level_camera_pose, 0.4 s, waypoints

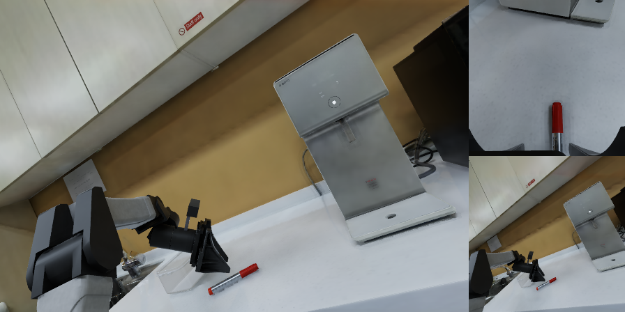R -138 219 606, 77 62 12, 8 9 -99, 55. Camera 267, 2 -4 100, 89 45 0
R465555402577562512508509401055

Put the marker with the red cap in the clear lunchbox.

R468562400579560507506503400056
